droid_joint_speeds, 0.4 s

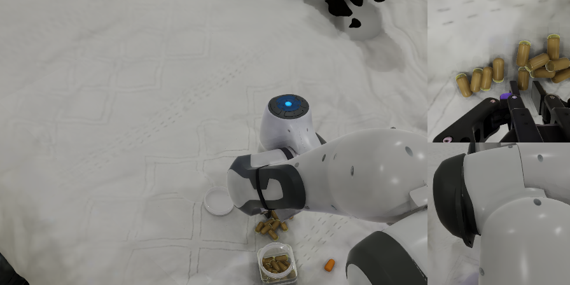R joints -13 57 -6 -88 7 144 -16, 655 -213 20, 0 -1 -100, 11 99 -1, 20. Camera 268 243 1011, 49 -37 -79, -61 -80 0

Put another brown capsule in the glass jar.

[0.00, 0.01, 0.00, 0.02, 0.01, -0.02, 0.00, 1.00]
